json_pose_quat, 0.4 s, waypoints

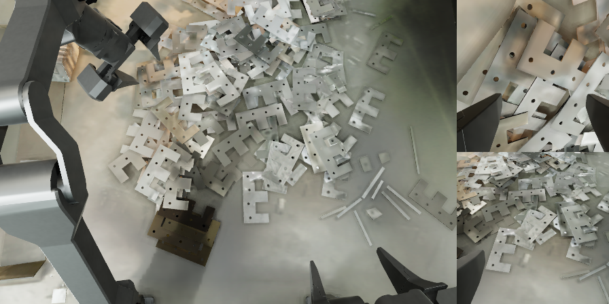R 105 -148 208, 81 16 -56, 18 -98 -2, 86. L 459 168 74, 12 -32 -94, 64 -70 31, 59. Camera 139 6 615, 27 -1 -96, 0 -100 1
{"right": {"position": [0.105, -0.148, 0.208], "rotation": [0.050, -0.881, -0.075, -0.465], "gripper": 0.086}, "left": {"position": [0.459, 0.168, 0.074], "rotation": [0.172, 0.921, 0.350, -0.002], "gripper": 0.059}}

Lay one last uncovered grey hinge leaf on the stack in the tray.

{"left": {"position": [0.479, 0.078, 0.075], "rotation": [0.223, 0.973, -0.006, 0.057]}}
